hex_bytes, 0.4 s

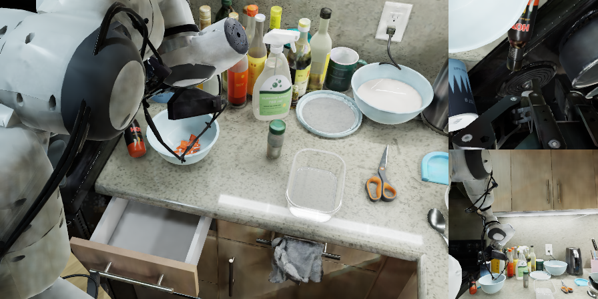R -189 704 827, -62 71 35, -73 -35 -59, 22. Camera 899, 0 74 68, 100 0 0

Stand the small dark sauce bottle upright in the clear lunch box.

76375DA5A73BCE08D5250
